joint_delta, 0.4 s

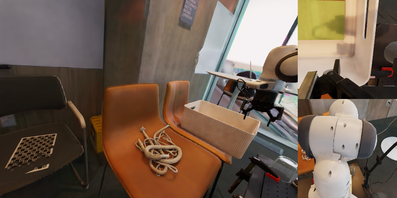R joints -40 6 15 -137 -10 137 -115, 423 -213 165, -12 -4 -99, -98 -13 13, 84. Camera 387 553 410, 68 -62 -38, -61 -77 17

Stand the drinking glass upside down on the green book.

R492355491330608579372499
